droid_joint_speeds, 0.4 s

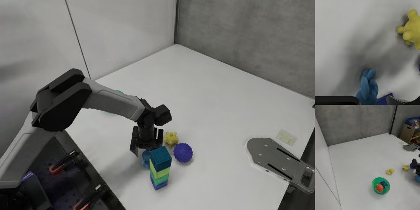R joints -14 138 94 -42 -7 -54, 412 -118 74, 11 10 -99, 64 -77 -1, 74. Camera 172 -414 721, 52 51 -69, 70 -71 0

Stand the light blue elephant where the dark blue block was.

[0.00, -0.01, -0.03, 0.04, 0.01, 0.02, 0.61]
